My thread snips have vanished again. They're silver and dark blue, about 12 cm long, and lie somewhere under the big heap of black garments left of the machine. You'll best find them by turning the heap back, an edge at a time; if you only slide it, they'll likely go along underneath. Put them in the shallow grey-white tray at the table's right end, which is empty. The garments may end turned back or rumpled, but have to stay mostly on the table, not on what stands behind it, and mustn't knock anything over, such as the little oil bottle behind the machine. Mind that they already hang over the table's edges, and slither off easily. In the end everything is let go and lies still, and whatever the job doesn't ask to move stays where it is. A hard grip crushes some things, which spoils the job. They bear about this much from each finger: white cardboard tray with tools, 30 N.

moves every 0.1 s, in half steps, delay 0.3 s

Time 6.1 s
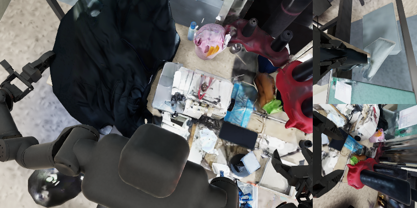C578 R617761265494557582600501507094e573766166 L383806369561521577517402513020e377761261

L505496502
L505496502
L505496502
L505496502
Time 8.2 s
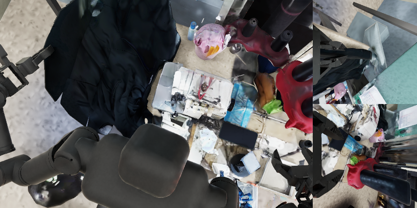C578 R617761265494557582600501507094e573766166 L390779365553540575575436482014e375755243

L545394496506512522490
L550400493505512520490
L556404491504510518490
L561410488504508518490
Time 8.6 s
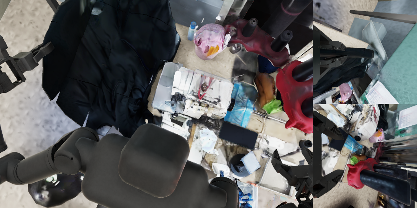C578 R617761265494557582600501507094e573766166 L395764363549549572583450478015e371749244

L567414487504510518490
L576422483504510518490e481434511
L582428480503510516490e483434511
L587438478505510515490
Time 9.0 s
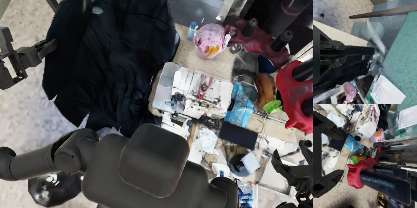C578 R617761265494557582600501507094e573766166 L404750360544557569589462475017e367740248

L591446476505508515490
L596454473504508513490
L600462473502510513490
L601474471501508511490
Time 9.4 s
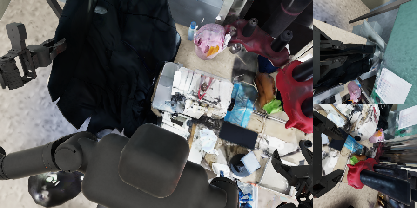C578 R617761265494557582600501507094e573766166 L416741355537563568593475473019e364729250

L601480471503508510490
L601490466503508510490
L600496467503508510490
L592504470504506509483
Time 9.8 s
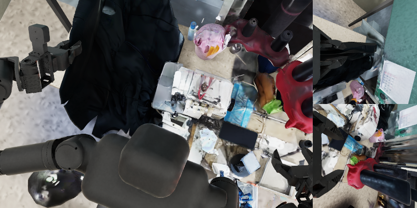C578 R617761265494557582600501507094e573766166 L432735350531566568595485472020e363722255

L583508475504504509487
L578514473501506506487
L566518475500506504486
L546518480
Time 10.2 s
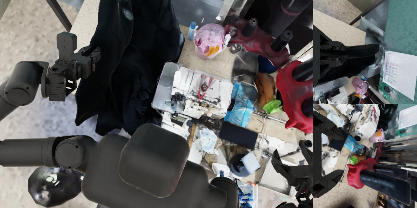C578 R617761265494557582600501507094e573766166 L449735344527567570595492470014e364718264

L536518482497504504490
L521516488497504504490
L515514490496504502490
L509512491496504502490
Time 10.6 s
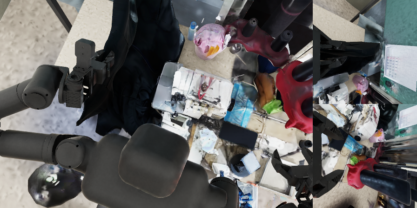C578 R617761265494557582600501507094e573766166 L458736341526565571595496470016e365716273

L507512492496504502490
L507512492496504502490
L507512492496504502490
L507512492496504502490
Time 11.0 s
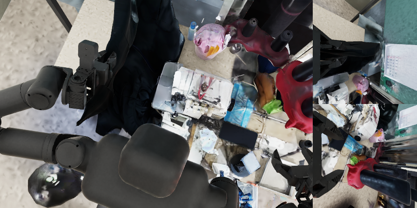C578 R617761265494557582600501507094e573766166 L460736341525565571595496470016e366715275

L507512492496504502490
L495512498493504495490
L479510503488506488490
L451506513483502479490
L436506520481502471490
L433508522482498467490
L437512522483496466490
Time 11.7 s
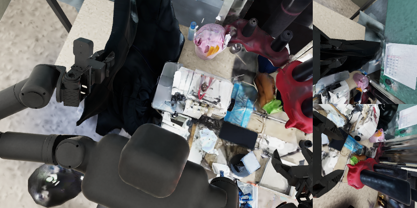C578 R617761265494557582600501507094e573766166 L457736342532566568594489467017e365717269

L443516521485496465490
L445518520485496465490
L445522520485496465490
L446524522485494465490
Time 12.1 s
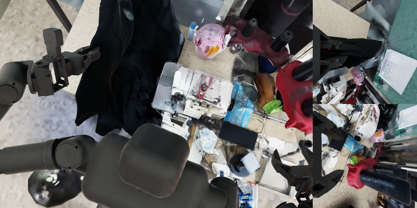C578 R617761265494557582600501507094e573766166 L446735345547563561588465468018e363722254

L450528520485494465490
L452530517484494463490
L454532516484492463490
L454536516483492466490
